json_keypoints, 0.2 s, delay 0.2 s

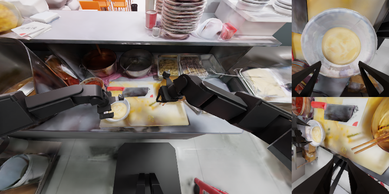R 444 -55 186, 8 44 -89, 29 -87 -40, 34. L 434 224 90, 2 -8 -100, -96 -27 1, 99. Base. Camera 219 25 596, 51 -1 -86, 0 -100 1
{"right": {"points": [434.6, -107.9, 293.5, 436.3, -31.8, 196.8, 452.1, -78.6, 175.3]}, "left": {"points": [431.9, 234.1, 209.3, 376.9, 208.0, 90.1, 491.2, 240.3, 89.4]}, "base": [0.0, 0.0, 0.000]}

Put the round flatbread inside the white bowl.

{"right": {"points": [434.5, -108.1, 293.4, 436.3, -31.5, 197.0, 452.2, -78.9, 175.1]}, "left": {"points": [431.9, 234.2, 214.1, 375.9, 208.0, 95.0, 491.3, 240.7, 93.9]}}
